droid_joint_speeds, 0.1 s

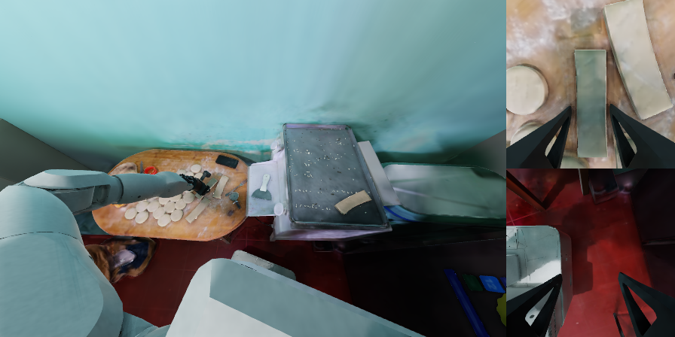R joints 29 -9 -8 47 -2 1 12, 43 -382 -237, 35 0 -94, 0 -100 0, 89. L joints 33 66 -89 -74 74 15 3, 425 509 16, 33 -10 -94, -31 -95 0, 59. Torso joints -149. Base. Head 18 58. Camera 141 73 925, 50 18 -85, 33 -94 -1

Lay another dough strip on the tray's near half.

[0.00, 0.00, 0.00, 0.00, 0.00, 0.00, 0.00, 0.01, 0.00, -0.01, 0.00, 0.02, 0.00, -0.01, 0.03, 0.34, 0.001, 0.000, 0.000, 0.00, 0.00, 0.00]
